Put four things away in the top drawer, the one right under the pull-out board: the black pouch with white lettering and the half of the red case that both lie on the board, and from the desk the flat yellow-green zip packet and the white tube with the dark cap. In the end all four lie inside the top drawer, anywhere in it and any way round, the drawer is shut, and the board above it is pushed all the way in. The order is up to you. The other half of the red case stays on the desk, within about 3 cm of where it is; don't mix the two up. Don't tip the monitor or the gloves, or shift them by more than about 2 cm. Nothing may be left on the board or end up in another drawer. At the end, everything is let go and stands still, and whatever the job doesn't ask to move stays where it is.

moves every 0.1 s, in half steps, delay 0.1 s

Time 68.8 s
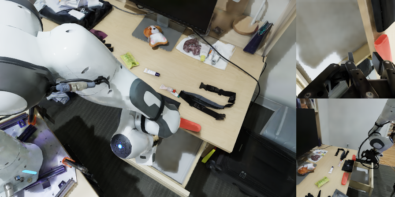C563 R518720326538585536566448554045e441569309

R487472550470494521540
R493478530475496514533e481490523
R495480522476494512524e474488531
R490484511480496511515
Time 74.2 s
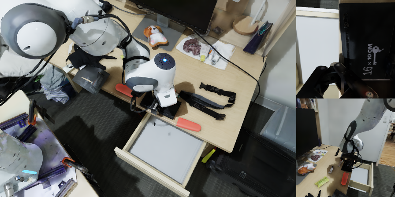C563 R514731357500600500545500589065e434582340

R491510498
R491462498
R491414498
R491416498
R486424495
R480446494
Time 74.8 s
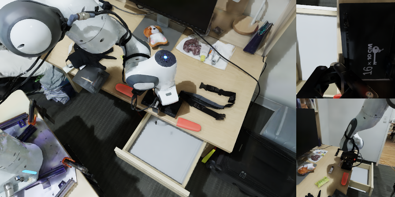C563 R515724358501600501545499589065e433580340

R479464490
R481474488
R483478490
R486478493
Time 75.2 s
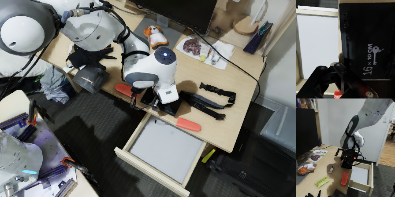C563 R514722357500600500544500590065e431577338

R489482498
R494488499
R498494500
hold
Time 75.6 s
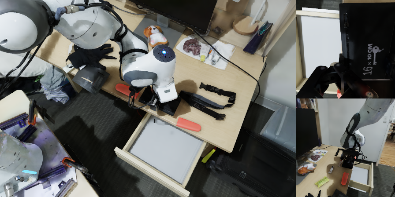C563 R512719357500600500545500589065e429575338

R502504500
R504504501
R504504501
R504504501
R504504501
R504504501
R504504501
R504504501
R512502473501502498490
R522502444
R527500424503502497490
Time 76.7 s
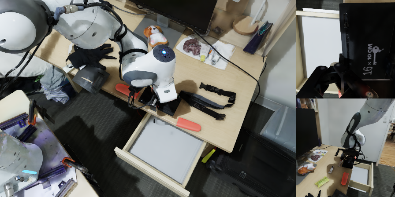C563 R513719355500600500546500589065e430574337

R532498408507502496490
R531496404509502496490
R527494412509500494490
R522490419511500493490
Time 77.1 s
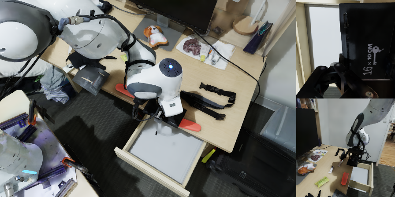C563 R518720339500600500548500588065e434574332

R521488423511500493490
R519486430513500495490
R520488428513500495490
R521490423513500493490
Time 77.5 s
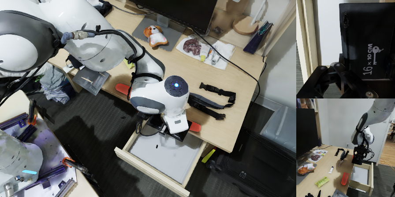C563 R522720326501600502549497587065e438574326

R522494425513500493490
R523512431511500493490
R525530439511500493490
R527542449510500491490
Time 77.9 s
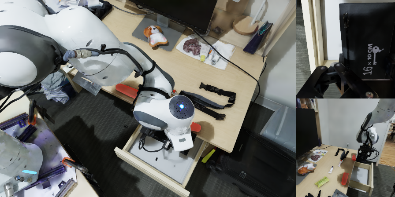C563 R525721313502600506550494586065e442574320

R529566465508500492490
R530586479504500493490
R531596491505500495490
R531604501503498493490
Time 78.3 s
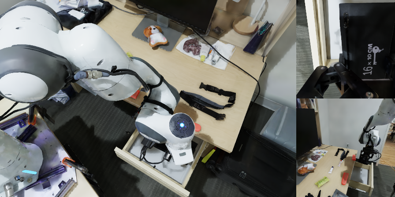C563 R526730308503600509551491586065e448580316

R534608506503498493490
R532604507503498493490
R534604506503500493490
R534604506503500493490
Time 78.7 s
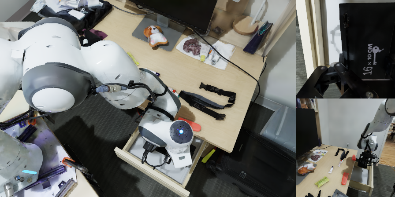C563 R528746309503600508551491586065e455592316

R534602506504500493490
R534604506504500493490
R534606504504500493490
R534602504504500493490
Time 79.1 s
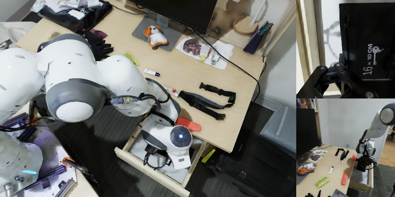C563 R529758309503600509551491586065e459603316

R532598505504500493490
R532586505504500493490
R530574505504500491490e514582497
R530562505504500491490e509570496
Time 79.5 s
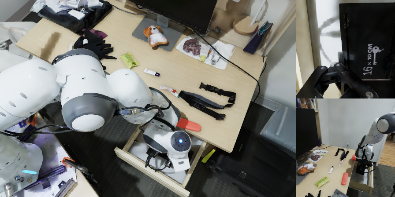C563 R531770310502600509551491586065e462614315

R528550506502500491490
R526542504503500493490
R521530503503500493490
R519526502503502493490
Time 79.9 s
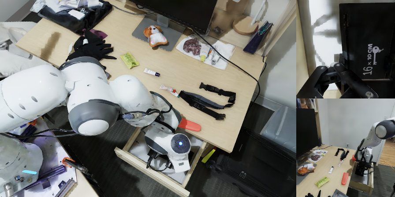C563 R532776310503599510550490586065e462620315

R517524502503502493490
R517526502503502493490
R516524500503502493490
R515522501503502493490
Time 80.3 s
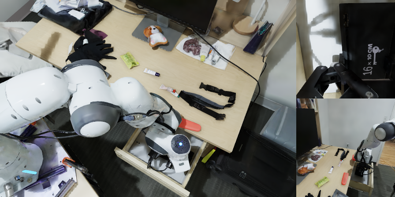C563 R533779310504599510550490586065e462623315

R515520501503502493490
R515516501503502493515
R515512501503502493515
R514508499503502495515
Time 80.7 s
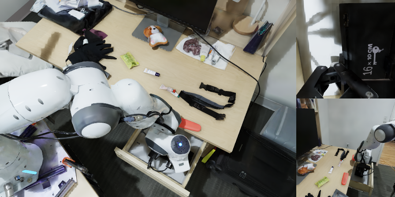C563 R533780311504599510550490586075e463625315

R514506499503502495509
R512506499503504495500
R510506498
R506506501
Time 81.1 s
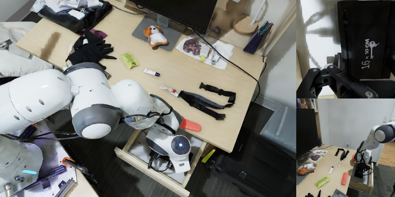C563 R534781310505599510551489585080e463626315

R502504501
hold
hold
hold
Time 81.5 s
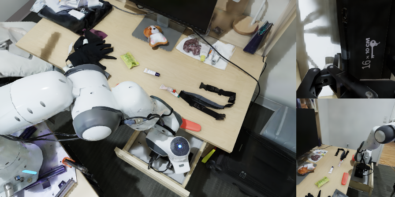C563 R535781310506599511551488585080e463626314

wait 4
R491452498
R485404497498498500500
R474360496
R464328496
